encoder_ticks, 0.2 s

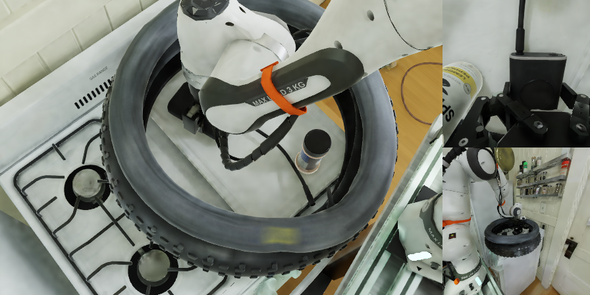R joints -5 10 14 -133 -2 142 7, 511 85 97, -1 2 -100, -5 100 2, 79. Camera 250 415 962, 21 -30 -93, -81 -58 0
1989,2161,2210,535,2028,3660,2124,79

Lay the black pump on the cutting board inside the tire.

1999,2186,2206,555,2002,3669,2154,39
